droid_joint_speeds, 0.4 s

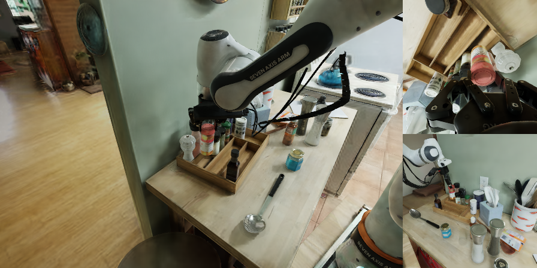R joints 6 -2 10 -130 -17 139 58, 549 130 178, 23 -15 -96, 51 86 -1, 54. Camera 40 527 592, 67 -48 -56, -58 -81 0

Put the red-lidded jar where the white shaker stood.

[0.02, -0.28, 0.00, -0.23, 0.08, -0.03, -0.05, 0.84]
